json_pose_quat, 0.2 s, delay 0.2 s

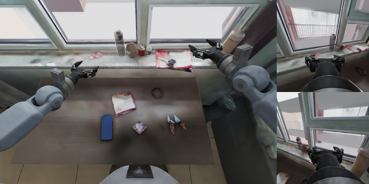R 646 -285 415, 89 33 -31, 35 -94 1, 93. L 622 276 283, 87 -32 -38, -35 -94 0, 103. Camera 150 0 906, 43 1 -91, 0 -100 -1
{"right": {"position": [0.646, -0.285, 0.415], "rotation": [0.100, -0.795, -0.148, -0.579], "gripper": 0.093}, "left": {"position": [0.622, 0.276, 0.283], "rotation": [0.098, 0.818, -0.146, 0.548], "gripper": 0.103}}

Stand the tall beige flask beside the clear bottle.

{"right": {"position": [0.643, -0.343, 0.418], "rotation": [0.100, -0.793, -0.144, -0.584], "gripper": 0.094}}
